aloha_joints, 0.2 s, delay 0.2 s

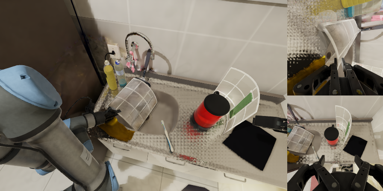R joints -73 -55 -111 -77 82 15, 375 -320 422, 46 0 -89, -1 -100 0, 88. L joints -42 -117 -153 6 32 -8, 472 249 30, 67 -53 -53, 42 -31 85, 16. Camera 152 3 792, 53 13 -84, 24 -97 0
[-0.725, -2.044, -2.667, 0.097, 0.556, -0.147, 0.19, -1.269, -0.958, -1.943, -1.352, 1.434, 0.268, 1.00]

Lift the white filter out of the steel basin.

[-0.634, -2.083, -2.701, -0.066, 0.359, 0.190, 0.00, -1.269, -0.958, -1.943, -1.352, 1.434, 0.268, 1.00]
